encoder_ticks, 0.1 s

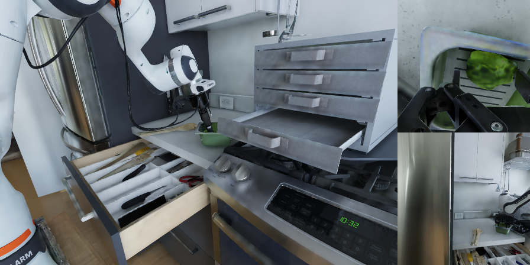R joints -15 23 25 -107 -33 136 71, 672 54 55, 20 -21 -96, 67 74 -2, 70. Camera 60 -500 339, 66 67 -33, 69 -72 -7
1882,2307,2328,829,1677,3590,2854,70

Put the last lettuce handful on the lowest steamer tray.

1882,2315,2325,826,1669,3615,2859,70
